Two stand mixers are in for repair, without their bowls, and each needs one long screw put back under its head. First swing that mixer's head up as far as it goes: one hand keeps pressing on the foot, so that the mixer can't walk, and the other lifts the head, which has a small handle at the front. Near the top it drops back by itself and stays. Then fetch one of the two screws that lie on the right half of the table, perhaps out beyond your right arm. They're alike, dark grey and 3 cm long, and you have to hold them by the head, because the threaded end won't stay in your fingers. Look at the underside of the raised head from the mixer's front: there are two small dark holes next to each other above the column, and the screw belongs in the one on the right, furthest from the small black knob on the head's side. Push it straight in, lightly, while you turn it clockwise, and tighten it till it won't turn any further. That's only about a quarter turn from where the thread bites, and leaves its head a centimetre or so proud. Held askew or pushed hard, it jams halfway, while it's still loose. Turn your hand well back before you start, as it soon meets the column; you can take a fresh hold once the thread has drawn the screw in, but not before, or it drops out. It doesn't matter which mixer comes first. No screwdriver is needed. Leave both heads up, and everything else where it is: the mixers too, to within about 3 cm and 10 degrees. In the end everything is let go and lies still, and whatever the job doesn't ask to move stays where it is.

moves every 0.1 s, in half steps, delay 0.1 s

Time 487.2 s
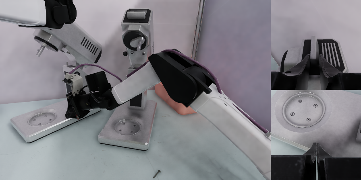C522 R432587397411533530532501595000 L420496405421494561543424548014

R523578486485500481500 L538528561463496525490
R523578486485502481500 L531536551467496519490
R524578484487500481500 L526546547470496518490
R522578483487500481500 L523554542470496516490
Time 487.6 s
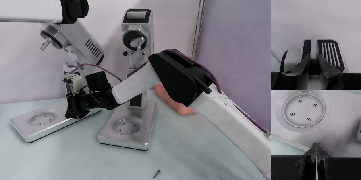C522 R432587397411533530532501595000 L425493411421493561550433556014

R523578486485500481500 L523558542470496516490
R525580487485500479500 L520560539471498514490
R525580487485500479500 L518564539471498512490
R523578486485500481500 L516568538469498512490
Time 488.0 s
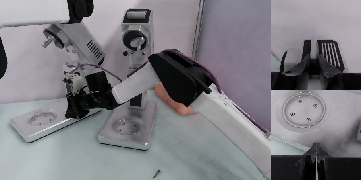C522 R432587397410533530532501595000 L428492414422492562552438559014

R524578484485500481500 L520570539469498514490
R522578483485500481500 L516572536469498512490
R522578483487500481500 L516574536471498512490
R522578483487500481500 L518576539471500514490
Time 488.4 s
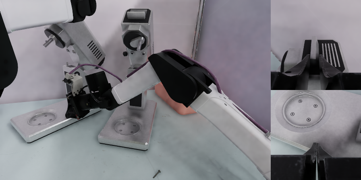C522 R432587397410533530532501595000 L429492415421493560552441561014

R523578486485500481500 L518576539471502514490
R525580487485500479500 L518576539471504514490
R525580485485500479500 L518576539471506512490
R524578484485500481500 L518576539471506512490
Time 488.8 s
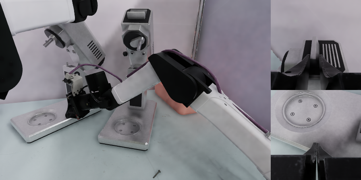C522 R432587397410533530532501595000 L429492415419493559551441563014

R524578484485500481500 L518576539471506512490
R523578486485500481500 L518576539471506512490
R524578484485500481500 L518576539471506512490
R524578484485500481500 L518576539471506512490
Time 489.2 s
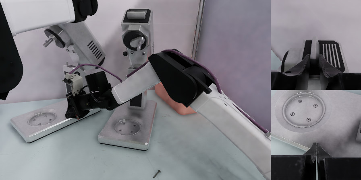C522 R432587397410533530532501595000 L429492415419493559551441563014

R522578483485500481500 L514584531469502514490
R524578484485500481500 L509590526465500513490
R524578484485500481500 L506596523462496514490
R523578486485500481500 L503600520461494513490
R522578483485500481500 L499604516458492515490
R522578483485500481500 L498608512456490514490
R522578483487500481500 L495612509454488513490
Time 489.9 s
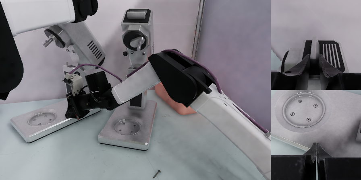C522 R432587397410533530532501595000 L429492415419493558550441563014

R523578486487500481500 L494616507452486515490
R523578486485500481500 L495614509452488515490
R525580487485500479500 L495614509452488515490
R524580484485500479500 L495614509450488514490
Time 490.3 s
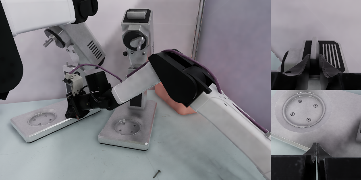C522 R432587397410533530532501595000 L429492415419493558550441563014

R522578483485500479500 L495616509450488514490
R524578484485500481500 L495614509450488514490
R523578486485502481500 L495614509450488514490
R523578486485502481500 L494612507450488514490
R523578486485500481500 L496612507452488515490
R523578486485500481500 L496610507452488515490
R523578486485500481500 L496608507452490513490
R524578484485500481500 L496608507450490512490
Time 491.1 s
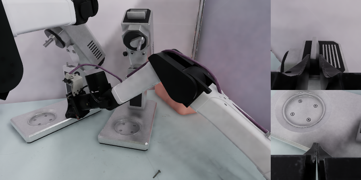C522 R432587397410533530532501595000 L429492415419492557550440563014

R524578484487500481500 L496608507450490512490
R519564487488500484500 L500588513461496511509
R514550489491500487500 L505568518471502508500
R510536495495500490500 L510548522479508506514
R507520498497500495500 L515528527490514505510
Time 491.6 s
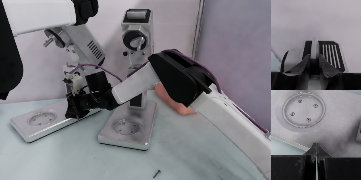C522 R432587397410533530532501595000 L429492415418492557550440563015

R502504501500500500500 L515526527490514505519
R496488505503500503500 L517522528493516504510
R494474507505500506500 L520518523493516504509
R489460509507500511500 L523516520493516502500
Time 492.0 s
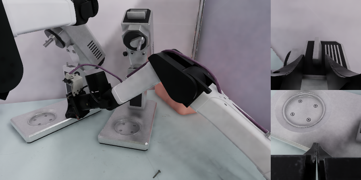C522 R432587397410533530532501595000 L428493414417492556549441564035

R489458509507500511500 L529510507495514503500
R489454509508500509500 L533500495498514501500
R495448509508500509514 L542490479499512502500
R500440508506500508505 L551478467499512502500
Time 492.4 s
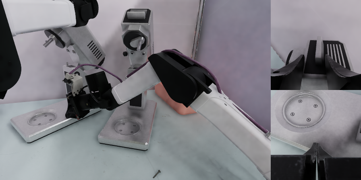C522 R432587397410533530532501595000 L428494413417493555548441565036

R521436508505502504506 L561472458501512502500
R543432509504504501500 L564470452502512501500
R568434502503506497508 L558472459502512501500
R588434505504508495507 L553474468504512501500
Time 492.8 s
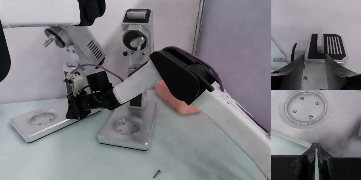C522 R435588395411536529532502595004 L435492406417493555548441565036

R580412518510508503505 L544482478501512502500
R571376529518508510507 L539492489499512504500
R571374529519508512507 L535494494498514506500
R570378525520506510505 L534492498498514506500
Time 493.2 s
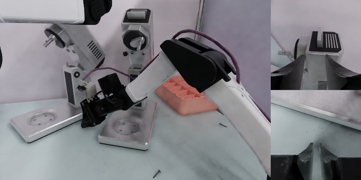C522 R451594391417549528536506593013 L439491401416493554547440565036

R570380523522506511506 L529490500498514506500
R570378525521504513505 L526486504501514504500
R557382527523504513500 L523486507501516504500
R565396528520504510505 L521486508499516504500
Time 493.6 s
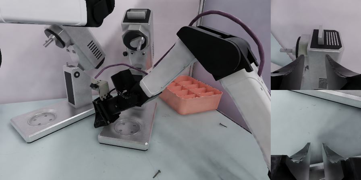C522 R464591390421553530539506592021 L440491400416493554546440565036

R571408527519506508505 L522488511498516506500
R553418524517504507500 L522490511498516506500
R565428526515506505505 L522490511498516506500
R571432527514506502505 L519492512498514506500
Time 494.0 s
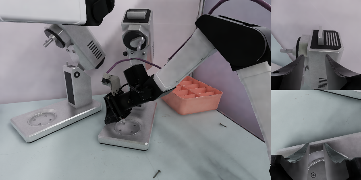C522 R475587390422553532540505591026 L441490399416493555547440564036

R556432523515504505500 L515496513498512506500
R561424527515504505505 L509500511499508504500
R557410534519502508500 L506502508
R547404531520500510500 L501504504
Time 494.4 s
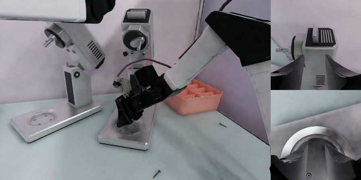C522 R487590390427560532544506589032 L443489400420492559552441562036

R556402536521502508500
R562404537521502508500
R559412532519500508500
R567416533517502505500
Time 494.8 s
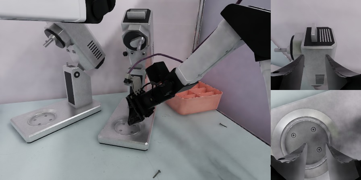C522 R498588391430563533547506588034 L443489401421492560553441561036

R571416534517500505500
R571420529518500503500
R576422531516500503500
R579424530516502501500
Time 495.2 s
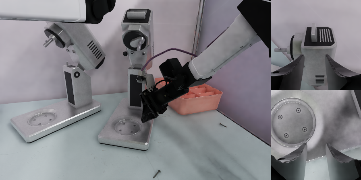C522 R510586393433566534551507586034 L443489401421492560553441561036

R581424530516500501500
R583426529516500501500
R586428528516500501500
R582430527516500501500
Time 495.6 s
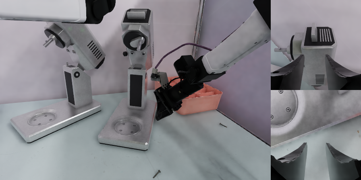C522 R525584394437570534555508583034 L443489401421491560553441561036

R582430527517500499500
R582430527517500499500
R571428529519498499500
R571426536521498500500
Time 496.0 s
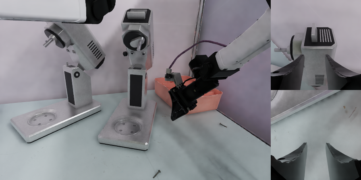C522 R539585394442574533559510580034 L443489401420491560552441561036

R573422543523498499500
R567418549527498500500
R572420551527500500500
R577426548525500499500
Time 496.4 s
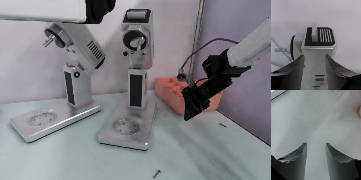C522 R551585394445577533562511578034 L443489400420492560552441561036

R584428548524500497500
R590432550524502497500
R591440546522500496500
R588448541518500495500
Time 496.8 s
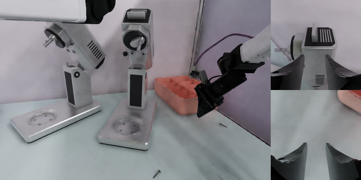C522 R565582396448578536565509575034 L443489400420492560552441561036

R564452538518498497500
R556454537518496495500
R550456536520496496500
R551458538520498496500
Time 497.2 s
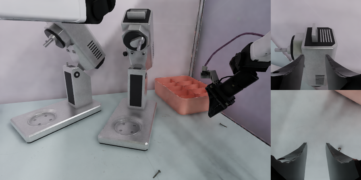C522 R575582397451580535567509574034 L443489400420492560552441561036

R553458539522500496500
R536456540521498498500
R527456542523496499500
R523458542523496499500
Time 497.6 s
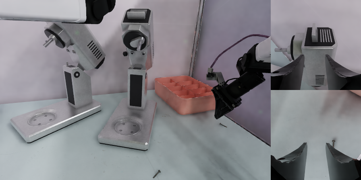C522 R581584396452581535568510572034 L443489400420492560552441561036

R525462543523496499500
R527462542524498497500
R525460543524498497500
R518462543524498497500
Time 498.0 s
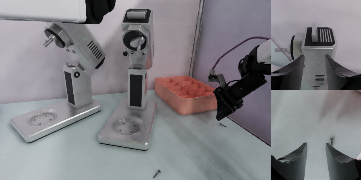C522 R583586396452581534568510572034 L443489400420492560552441561036

R516466544524496497500
R514466544523496499500
R514462544526498497500
R513458546526498497500
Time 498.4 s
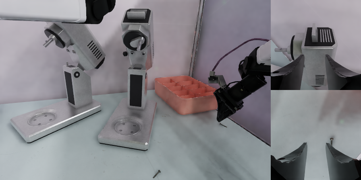C522 R583587396452581533568511573034 L443489400420492560552441561036

R513454546526498497500
R513454541526498497500
R513454541525498499500
R511456539523498499500
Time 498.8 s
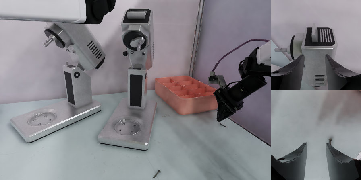C522 R584587397452581535568509573034 L443489400420492560552441561036

R509458534520498497500
R505462526515498498500
R501470517511498499500
R498484506
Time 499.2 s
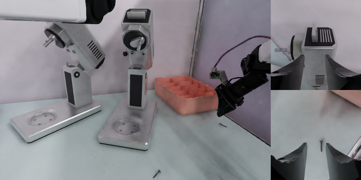C522 R585583401452578541568503574034 L443489400420492560552441561036

hold
R500506494
R500508494
R500508494
R500508494
R500508494
R500508494
R500508494
R499508496
R499508496
R499506496
R499506496
R499506496
R499506496
R499506496
R501512496495500496500
R503520497493500494500
R507538498489500488500
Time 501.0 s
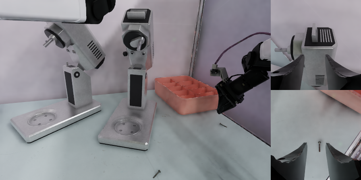C522 R585581402452577542567501574034 L443489400420492560552441561036

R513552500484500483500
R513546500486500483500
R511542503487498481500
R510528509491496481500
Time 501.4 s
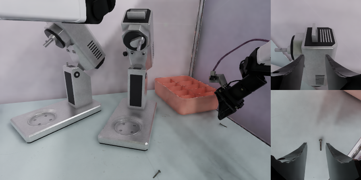C522 R587588400455582536568505573034 L443489400420492560552441561036

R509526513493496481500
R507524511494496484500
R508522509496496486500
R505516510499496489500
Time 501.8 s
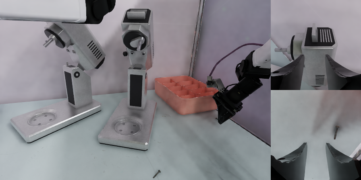C522 R588592400459585532568505573034 L443489400420492560552441561036

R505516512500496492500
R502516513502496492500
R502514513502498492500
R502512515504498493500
